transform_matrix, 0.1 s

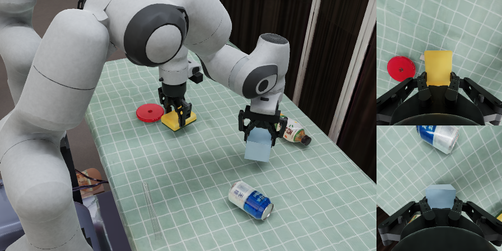R 596 -83 87, -1 -1 -100, -81 58 0, 60. L 409 136 60, 1 0 -100, 36 -93 0, 55. Camera 77 -880 901, 27 73 -63, 94 -35 0
right matrix: -0.581 -0.814 -0.007 0.596 -0.814 0.581 -0.009 -0.083 0.011 0.000 -1.000 0.087; gripper: 0.060
left matrix: 0.933 0.359 0.006 0.409 0.359 -0.933 0.002 0.136 0.007 0.000 -1.000 0.060; gripper: 0.055

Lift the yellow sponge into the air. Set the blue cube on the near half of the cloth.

right matrix: -0.577 -0.817 -0.004 0.599 -0.817 0.577 -0.005 -0.084 0.007 0.000 -1.000 0.086; gripper: 0.042
left matrix: 0.933 0.361 0.002 0.412 0.361 -0.933 -0.004 0.133 0.000 0.004 -1.000 0.057; gripper: 0.040
